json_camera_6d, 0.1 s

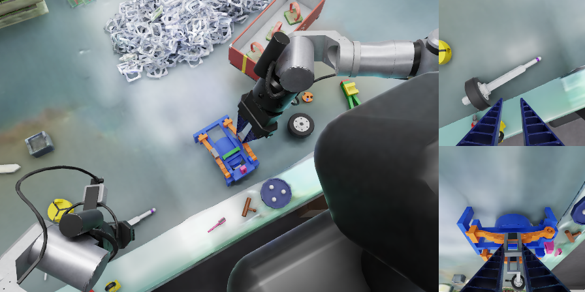R 61 -25 899, -30 50 82, 55 79 -28, 26. L -241 201 788, -1 8 100, 100 -9 2, 29. Camera 918, 0 -35 -94
{"right": {"position": [0.061, -0.025, 0.899], "rotation": [0.784, -0.361, 0.506, 0.546, 0.789, -0.282], "gripper": 0.026}, "left": {"position": [-0.241, 0.201, 0.788], "rotation": [-0.091, -0.993, 0.080, 0.996, -0.090, 0.018], "gripper": 0.029}}

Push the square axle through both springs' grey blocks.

{"right": {"position": [0.061, -0.025, 0.900], "rotation": [0.784, -0.363, 0.504, 0.547, 0.788, -0.283], "gripper": 0.000}, "left": {"position": [-0.247, 0.209, 0.786], "rotation": [-0.082, -0.994, 0.076, 0.996, -0.080, 0.025], "gripper": 0.029}}
